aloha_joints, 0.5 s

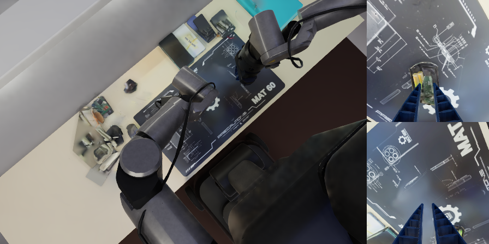R joints -74 -68 92 -112 107 -60 -83, 315 -210 106, 2 2 -100, -86 50 -1, 14. L joints -81 21 -91 -77 -104 -66 138, 342 -5 59, 2 4 -100, 81 -59 -1, 19. Camera 246 111 883, 8 -6 -99, -64 -76 -1
[-1.413, 0.361, -1.590, -1.338, -1.812, -1.148, 2.411, 0.19, -1.288, -1.193, 1.608, -1.949, 1.865, -1.039, -1.440, 0.14]

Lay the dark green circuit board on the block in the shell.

[-1.388, 0.331, -1.605, -1.276, -1.817, -1.121, 2.438, 0.07, -1.288, -1.193, 1.608, -1.949, 1.865, -1.039, -1.440, 0.15]
